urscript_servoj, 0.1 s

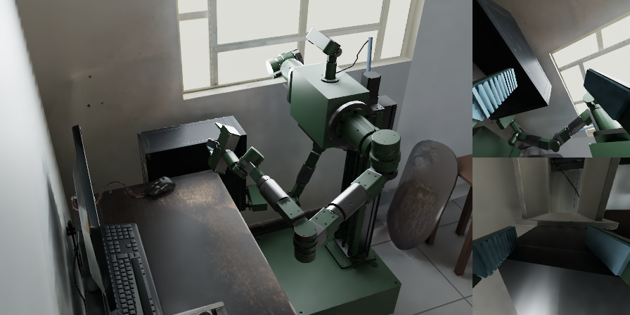R joints 76 -110 -51 -40 148 73 4, 247 -336 -312, 98 -21 1, 21 98 0, 86. L joints 8 66 -4 -107 -127 13 -21, 415 -71 234, -2 -99 -11, -43 -10 90, 86. Camera 871 1411 1201, -28 -78 -56, -94 34 0
servoj([1.3259, -1.9204, -0.8960, -0.7058, 2.5802, 1.2709, 0.0633]) # right
rq_move(0) # right
servoj([0.1342, 1.1503, -0.0708, -1.8636, -2.2122, 0.2222, -0.3634]) # left
rq_move(0) # left

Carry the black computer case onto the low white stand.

servoj([1.3365, -1.9037, -0.8908, -0.6547, 2.5835, 1.3039, 0.0485]) # right
rq_move(1) # right
